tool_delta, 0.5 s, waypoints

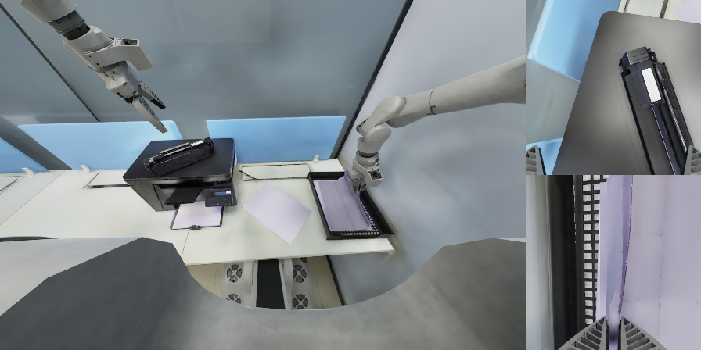R 457 569 431, 29 96 0, -96 29 -1, 8. L -361 247 514, 15 94 31, 34 25 -91, 119. Base. Head 0 47. Camera 678, 0 73 68, 100 0 0

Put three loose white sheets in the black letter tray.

R502492517501500500492 L500500499500500500499 B500500500 E500499
